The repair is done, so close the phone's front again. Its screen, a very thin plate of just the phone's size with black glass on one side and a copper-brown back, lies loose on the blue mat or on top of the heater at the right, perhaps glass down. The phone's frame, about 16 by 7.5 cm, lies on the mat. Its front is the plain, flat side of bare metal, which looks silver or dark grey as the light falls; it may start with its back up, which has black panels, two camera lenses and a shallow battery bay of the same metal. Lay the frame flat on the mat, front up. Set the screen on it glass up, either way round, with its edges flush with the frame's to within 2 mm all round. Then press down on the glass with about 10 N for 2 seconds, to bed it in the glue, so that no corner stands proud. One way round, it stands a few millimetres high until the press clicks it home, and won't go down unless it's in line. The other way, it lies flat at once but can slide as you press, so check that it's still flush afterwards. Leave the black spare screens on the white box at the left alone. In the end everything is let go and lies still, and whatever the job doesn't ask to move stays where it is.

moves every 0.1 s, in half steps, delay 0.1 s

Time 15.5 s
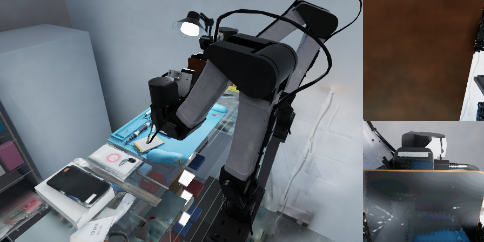C534 R509564414447500415416503553074 L511578415554501584584499446093

hold
R490522509502512490490 L488508487496490494500
R478542517504524480490 L476514475489480489500
R470568527510536465490 L466528460479466478500
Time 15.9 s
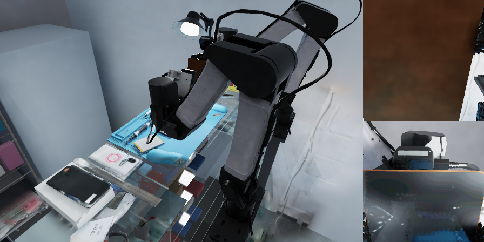C534 R509566414445501416416504555074 L510578415552501585585498448093

R470580531515544457490 L469538449470458468500
R473584534530546452490 L481542445464454466500
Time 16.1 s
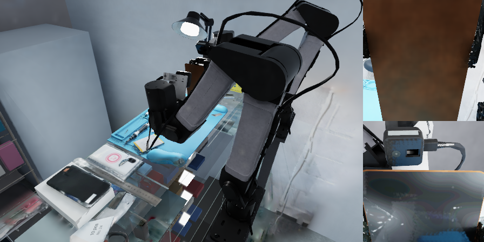C534 R507571416439507421422510561074 L506579412544502590590492457093

R476582538542544450490 L488546445459454464500
R485586542555536445490 L492548445456454465500
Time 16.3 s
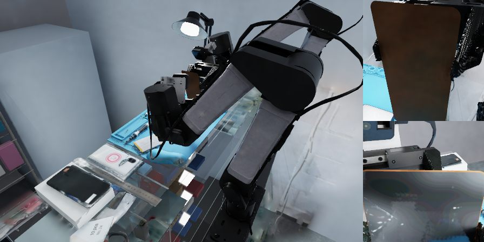C534 R504576418433519429430514570074 L504580408533506594594485469093

R496596546564528438490 L494554441452454465500
R507600546575514431490 L496562436448452464500
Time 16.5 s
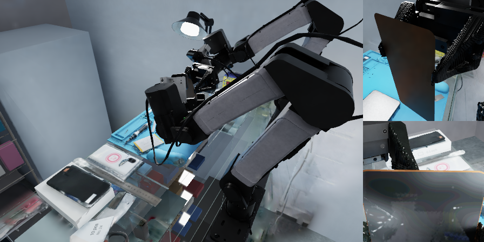C534 R501581420430535438438512577074 L502580405521512597596478482093

R513608546580504425490 L496564431443452464500
R520614547584492422490 L495560422436450467500
